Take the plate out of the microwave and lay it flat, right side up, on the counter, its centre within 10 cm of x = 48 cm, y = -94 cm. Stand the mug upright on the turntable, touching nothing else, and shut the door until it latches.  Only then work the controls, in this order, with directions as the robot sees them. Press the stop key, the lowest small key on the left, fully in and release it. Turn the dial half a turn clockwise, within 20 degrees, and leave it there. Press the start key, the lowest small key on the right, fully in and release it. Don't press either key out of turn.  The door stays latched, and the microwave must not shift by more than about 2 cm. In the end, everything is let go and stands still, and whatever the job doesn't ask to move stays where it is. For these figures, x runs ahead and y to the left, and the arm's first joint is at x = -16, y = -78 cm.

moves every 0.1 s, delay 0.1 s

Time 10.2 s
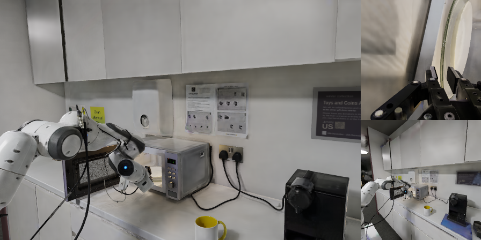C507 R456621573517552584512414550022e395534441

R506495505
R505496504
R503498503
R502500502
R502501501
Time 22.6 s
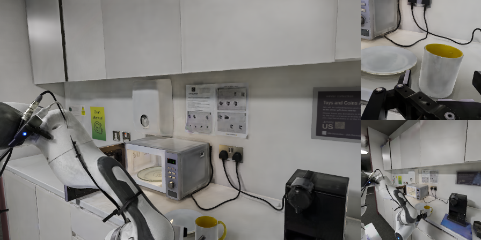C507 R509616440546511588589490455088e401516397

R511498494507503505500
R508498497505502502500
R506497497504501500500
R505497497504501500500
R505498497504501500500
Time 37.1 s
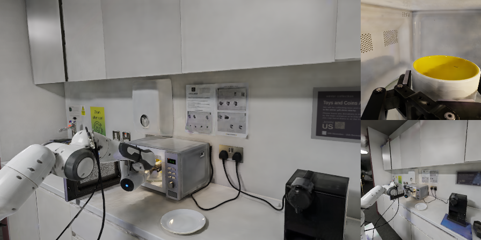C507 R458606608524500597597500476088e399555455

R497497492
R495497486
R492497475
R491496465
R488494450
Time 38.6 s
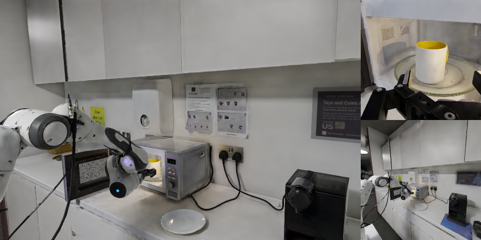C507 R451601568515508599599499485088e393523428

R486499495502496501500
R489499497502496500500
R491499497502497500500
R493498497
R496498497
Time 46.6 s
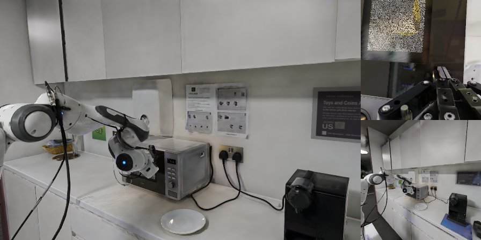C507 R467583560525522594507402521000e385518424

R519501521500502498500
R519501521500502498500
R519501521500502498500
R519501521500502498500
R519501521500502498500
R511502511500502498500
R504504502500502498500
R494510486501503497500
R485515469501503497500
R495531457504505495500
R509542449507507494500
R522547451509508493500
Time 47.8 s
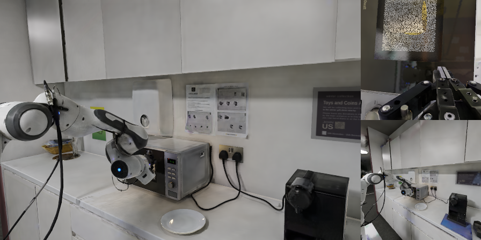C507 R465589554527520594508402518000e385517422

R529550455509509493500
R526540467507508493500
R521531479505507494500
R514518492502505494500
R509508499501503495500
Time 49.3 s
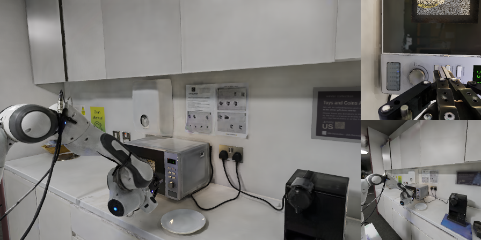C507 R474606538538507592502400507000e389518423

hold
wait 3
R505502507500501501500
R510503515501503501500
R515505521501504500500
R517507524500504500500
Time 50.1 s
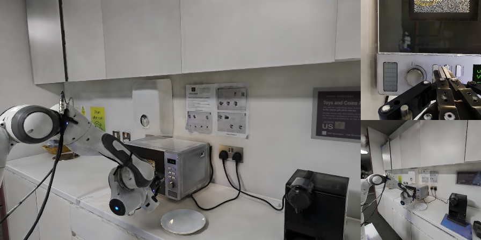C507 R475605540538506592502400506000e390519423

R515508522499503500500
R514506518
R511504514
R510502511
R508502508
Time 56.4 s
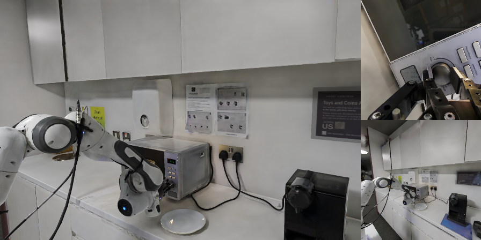C507 R485616545543512589550414488030e399527429

R499502499530509562490
R499502500531509564490
R499502500532510565490
R498502500532510566490
R498503500533510567490
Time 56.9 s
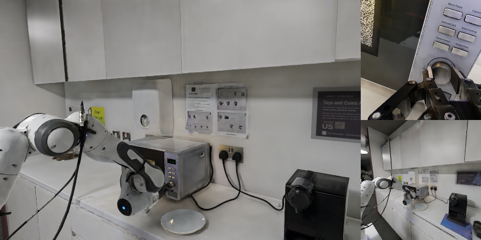C507 R485616545544512589588475460030e402527426

R498503500533509566490
R498502500533509565490
R498502501531509563490
R498502501530508561490
R498502502529507558490
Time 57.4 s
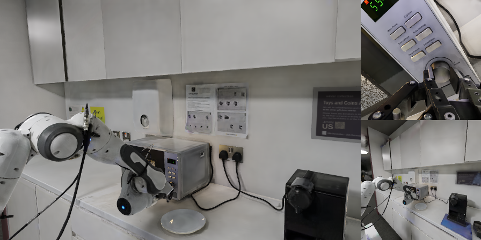C507 R485616545545512589567562458029e407527422

R498502502528507555490
R498501502525506550490
R498501502522506546490
R498501502515504531490
R498501502509502519490
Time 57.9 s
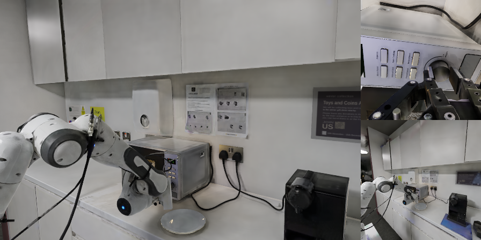C507 R485616544545512588503599485029e411529417

R498501503504500509490
R498501503502500505490
R498501503501499504490
R498501503501499503490
R498501503
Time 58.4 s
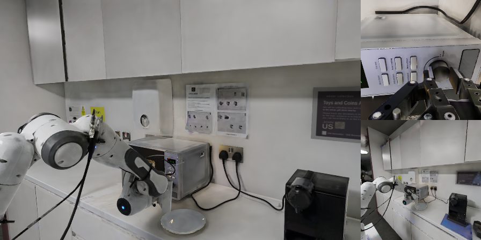C507 R485616544546512588492599490029e412529416

R498501503
R498501503
R498501503
R498501503
R498501503499500500514
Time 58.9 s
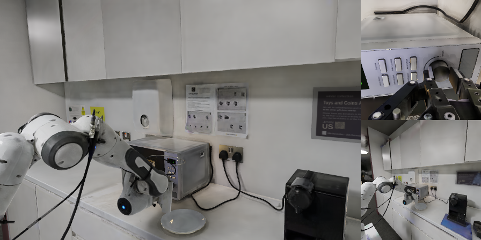C507 R485616544545512588491599491029e413529416

R498501503500500500514
R498501503500500500514
R501500501500500499507
R505500498
R506500496
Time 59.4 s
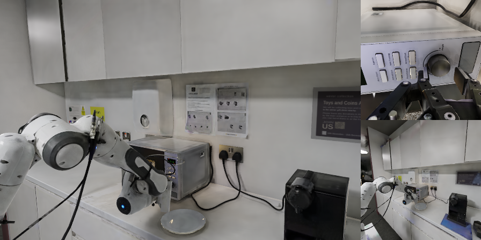C507 R483616546544513589490599491043e413530416

R506500496
R504500496
R502500498
hold
hold
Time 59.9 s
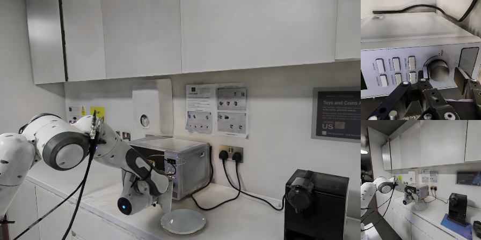C507 R484617545545513589490599490043e413530416

R493497492
R487495485
R484488477501499498500
R483479471503499496500
R491470475505498494460
R498466482506497494460
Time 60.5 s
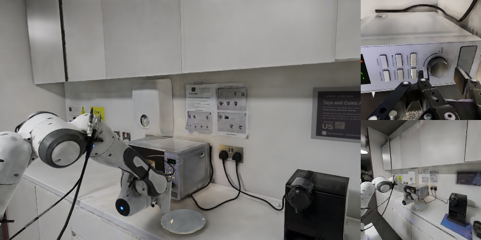C507 R483616543545512589492599490043e411528415

R504473495505497496461
R507483505504498499471
R506490510503499500481
R506494512503499501491
R506498512503499502500
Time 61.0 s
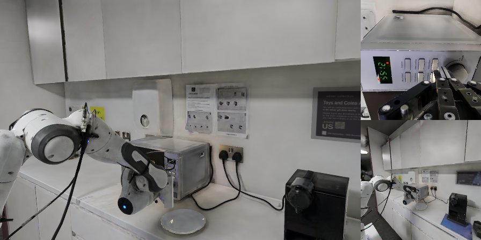C507 R486607541543506590500600494000e409525413

R506501512502499503500
R506502510501500503500
R505503509
R504502508
R504502507
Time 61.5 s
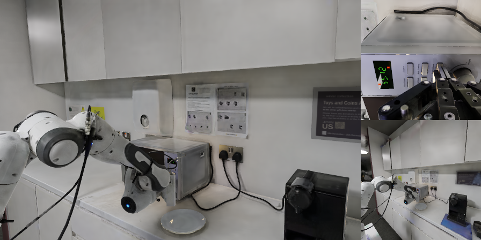C507 R488607544543504590500600495000e411527414

R504501507
R505501507
R505501507
R505501507
R505501507
R505501507
R505501507
R505501507
R505501507
R505501507
R498498499
R492496490
R482492478
R472488465
R464482454501500502540
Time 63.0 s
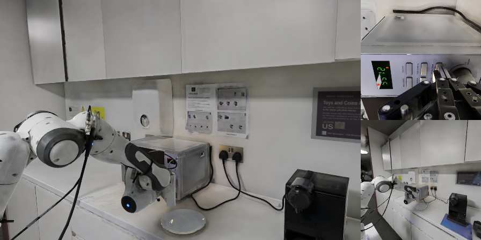C507 R487607543543505590500600494000e410526414

R459478448502500502540
R461480452502500502540
R465483458501500501540
R474488469501500501540
R482492479502501501540
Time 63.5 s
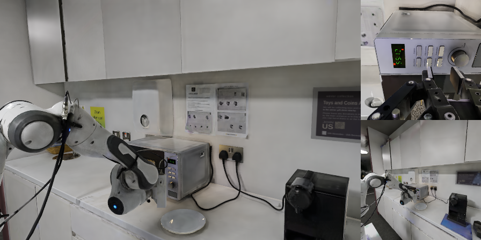C507 R478603532542506590499600494032e399518409

R488494486502501502540
R492496490503501502538
R494497491503501502529
R495497492503501502520
R496497492502501502510
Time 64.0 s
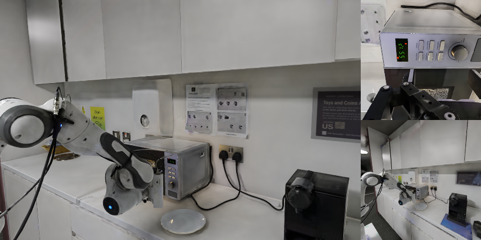C507 R475601529542506591500600494078e394515408

R497496495
R498496497
R498497500
hold
hold
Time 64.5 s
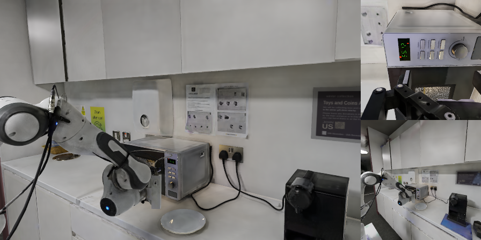C507 R474600527543505590498600495088e392514407

R502501501
R502502501
R502502501
R502502501
R502502501
R502502501
R502502501
R502502501
R502502501
R502501501
hold
R502500501
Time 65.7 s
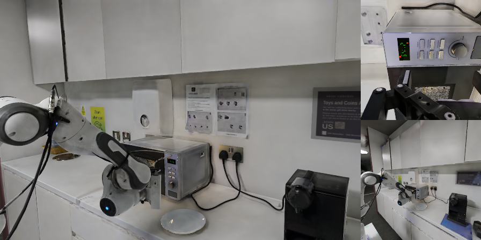C507 R474601527543505590498600495088e392514407

R501499501
R501499501
hold
hold
hold
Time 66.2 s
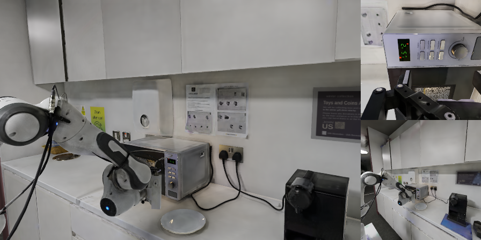C507 R474600527543505590498600496088e392514407

hold
hold
hold
hold
hold
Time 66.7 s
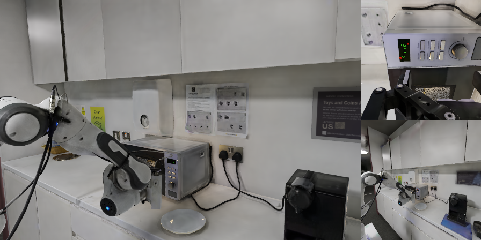C507 R474600527543505590498600496088e392514407

hold
hold
hold
hold
hold
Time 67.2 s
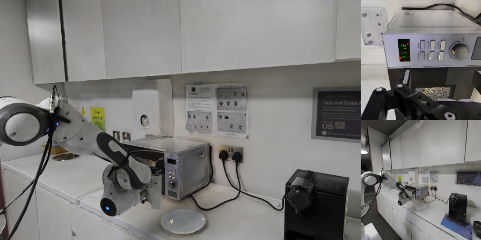C507 R474600527543505590498600496088e392514407

done
